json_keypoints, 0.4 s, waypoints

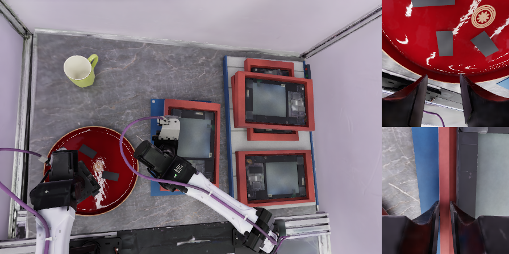R 361 68 74, 63 -9 -77, -5 -100 8, 13. L 207 313 84, 1 3 -100, 57 -82 -1, 44. Camera 307 171 900, 13 -23 -96, -1 -97 23
{"right": {"points": [284.9, 78.9, 166.4, 361.7, 84.4, 72.8, 360.1, 51.3, 75.5]}, "left": {"points": [204.9, 309.7, 203.7, 224.7, 286.3, 83.3, 188.5, 339.1, 84.1]}}

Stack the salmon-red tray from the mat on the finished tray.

{"right": {"points": [273.0, 71.8, 235.5, 356.4, 72.9, 148.7, 355.3, 52.9, 149.6]}, "left": {"points": [204.4, 309.7, 204.0, 224.8, 286.4, 83.7, 188.4, 339.1, 84.3]}}
